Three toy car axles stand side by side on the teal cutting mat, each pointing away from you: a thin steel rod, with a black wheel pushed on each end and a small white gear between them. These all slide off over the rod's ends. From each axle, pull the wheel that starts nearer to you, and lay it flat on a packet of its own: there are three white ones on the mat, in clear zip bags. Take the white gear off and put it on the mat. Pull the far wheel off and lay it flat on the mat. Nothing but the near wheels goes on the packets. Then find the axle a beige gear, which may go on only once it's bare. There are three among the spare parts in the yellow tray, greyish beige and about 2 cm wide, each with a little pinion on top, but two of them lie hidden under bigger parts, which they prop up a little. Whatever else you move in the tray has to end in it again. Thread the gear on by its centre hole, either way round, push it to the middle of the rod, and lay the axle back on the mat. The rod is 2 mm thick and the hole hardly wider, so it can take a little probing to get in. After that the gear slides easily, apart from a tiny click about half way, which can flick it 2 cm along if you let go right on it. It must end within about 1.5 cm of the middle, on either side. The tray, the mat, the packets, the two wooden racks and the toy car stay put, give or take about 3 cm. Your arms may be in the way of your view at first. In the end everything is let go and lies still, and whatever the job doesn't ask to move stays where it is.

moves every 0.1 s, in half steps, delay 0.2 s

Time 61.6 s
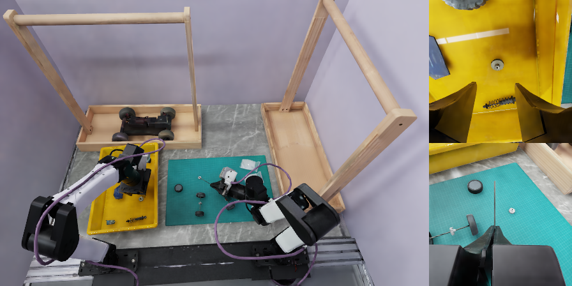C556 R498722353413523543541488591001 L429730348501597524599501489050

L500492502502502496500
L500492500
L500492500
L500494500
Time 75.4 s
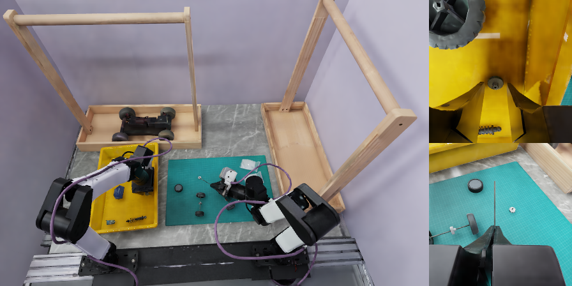C556 R498723353413524542541488591001 L434741354499597526600499505030

L500504504
hold
hold
hold
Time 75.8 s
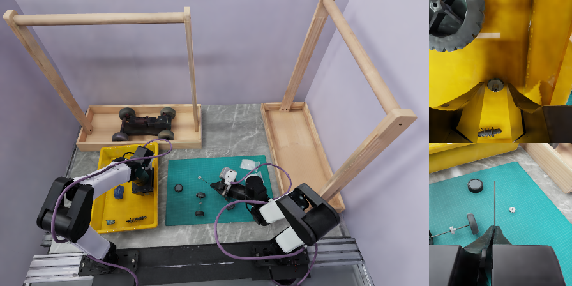C556 R498723353413524542541488591001 L434742354499597525600499505030

hold
L500500502500500500476
L500500502500500500476
L500500500500500500485
L500500500500500502488
L500500500500500502488
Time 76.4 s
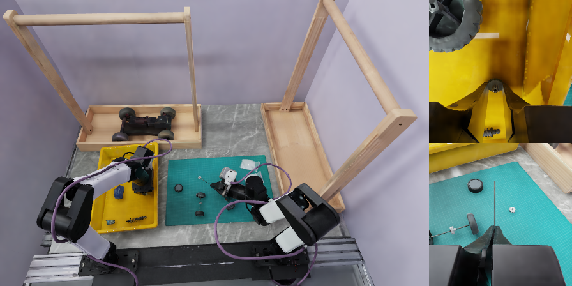C556 R498723353413524542541488591001 L434742355500597526600498505019

L498500500500500502488
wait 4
L498486500
L498472502
L498440502
L498408502
L509374510504506492490
L520356509507512484490
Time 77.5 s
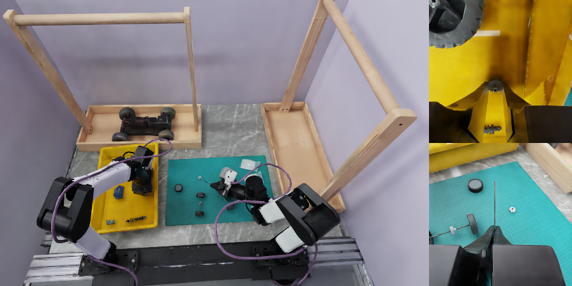C556 R498723353413524542541488591001 L434740354499597524600499505019

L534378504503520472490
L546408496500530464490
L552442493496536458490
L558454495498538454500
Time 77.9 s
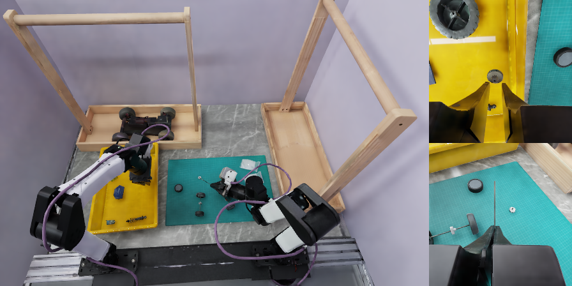C556 R498723353413524542541488591001 L438722358509595528600491500003

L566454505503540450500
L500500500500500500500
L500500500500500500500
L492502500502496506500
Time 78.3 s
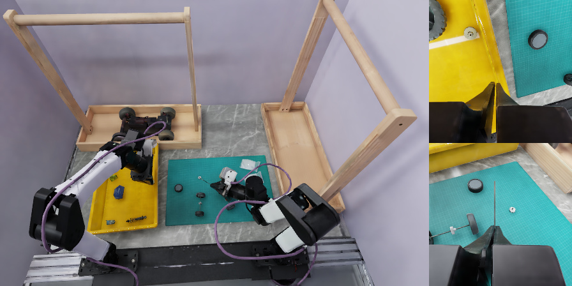C556 R498723353413524542541488591001 L443720357526594523597476489002

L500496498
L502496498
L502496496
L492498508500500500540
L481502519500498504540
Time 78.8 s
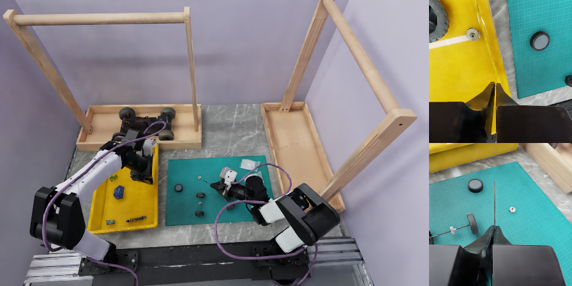C556 R498723353413524542541488591001 L442721357523594524597478490002

L462506538501496510540
L443504559503496516540
L453492556507498514538
L453486560509500514522
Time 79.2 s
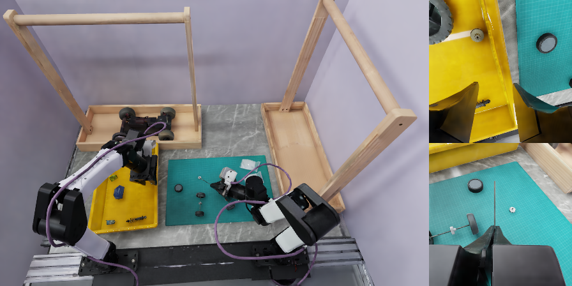C556 R498723353413524542541488591001 L439725360519596520598482494061

L457486550509502514500
L455486552507500514500
L462486540507500512500
L466484534505500510500
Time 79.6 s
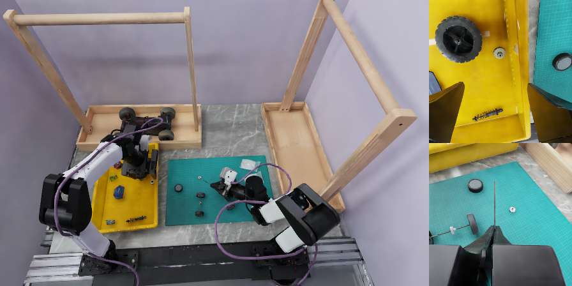C556 R498723353413524542541488591001 L433726367512597523599488495082

L470484531506502508500
L472484533506502508500
L473484529506502508500
L477484527506502508500
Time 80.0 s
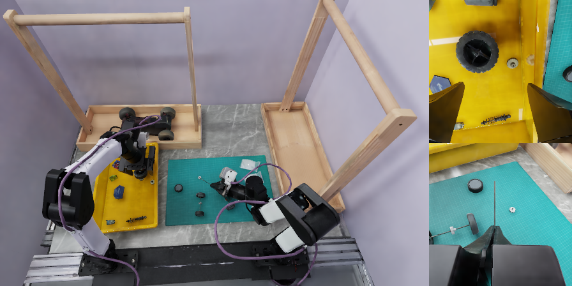C556 R498723353413524542541488591001 L429727370509597523600492496082

L479482527506502506500
L479482527506500506500
L477482527506500506500
L481482521506500504500
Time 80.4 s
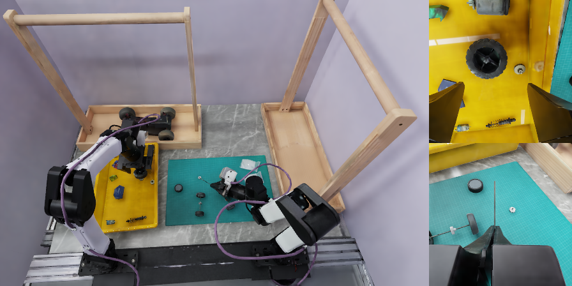C556 R498723353413524542541488591001 L427727373505597524600495496082

L485480519506502504500
L489480515
L491480516
L493480516
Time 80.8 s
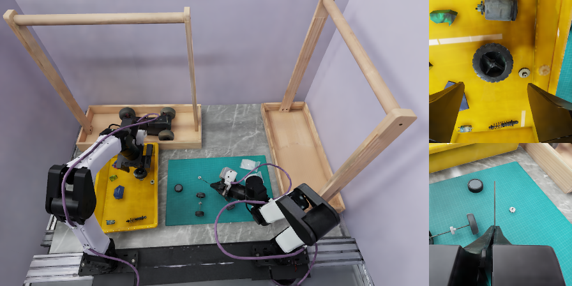C556 R498723353413524542541488591001 L425728374503597524600497497082

L493480514
L493482512
L494490504
L496494498
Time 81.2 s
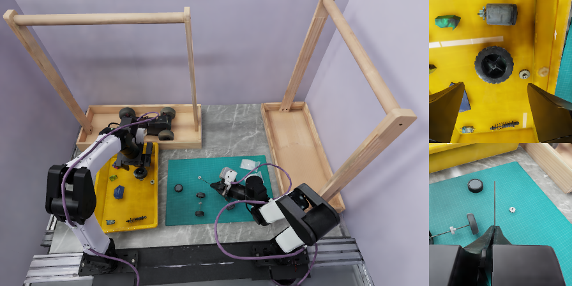C556 R498723353413524542541488591001 L425726376503597526600498496082

L498496496
L500496498
hold
hold
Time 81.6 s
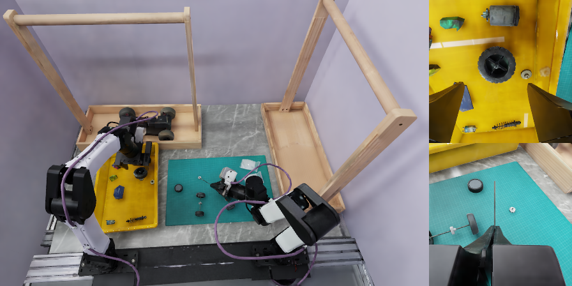C556 R498723353413524542541488591001 L424726376503597526600498496082

hold
hold
L502510498500500498494
L502520498500500498494
L502534498500500498495
